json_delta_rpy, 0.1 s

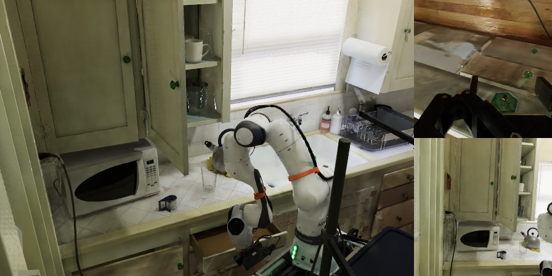R 236 69 -156, 11 -46 -88, 27 87 -42, 70. Camera -649 1148 1142, 67 -60 -43, -67 -74 0

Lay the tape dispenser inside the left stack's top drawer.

{"arm": {"position": {"x": 0.3, "y": 0.0, "z": 0.0}, "rotation": {"roll": -0.1, "pitch": 0.2, "yaw": 0.1}, "grip": 0.85}}
